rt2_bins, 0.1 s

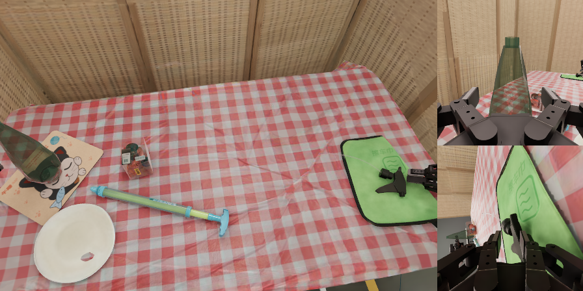R 445 -590 54, 41 81 -42, -19 -37 -91, 27. L 542 527 178, 55 -84 5, -84 -55 2, 85. Camera 144 9 777, 53 -5 -85, -9 -100 1

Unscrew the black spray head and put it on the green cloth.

0 125 123 141 128 128 128 173 124 134 137 128 128 128 0
